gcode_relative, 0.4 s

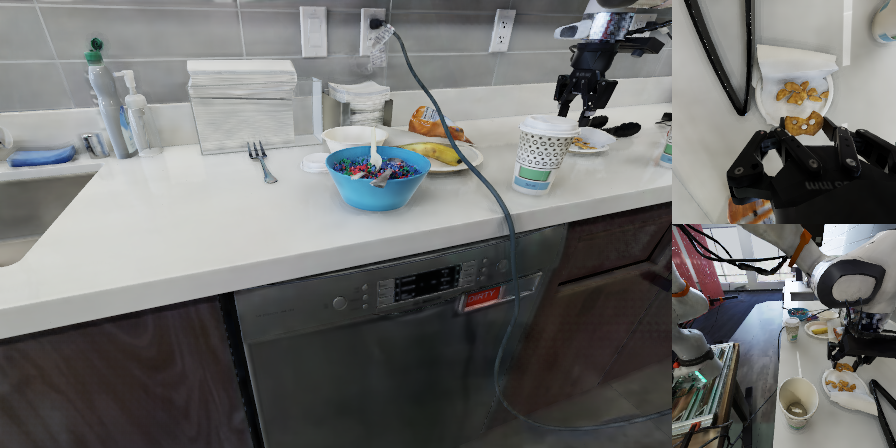R 568 -249 71, 0 1 -100, -91 41 0, 63. Camera 197 662 248, 73 -46 -50, -54 -84 0

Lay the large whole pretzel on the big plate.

G91 G1 X18.0 Y75.2 Z46.5 A0.0 B0.0 C0.0 S62.4
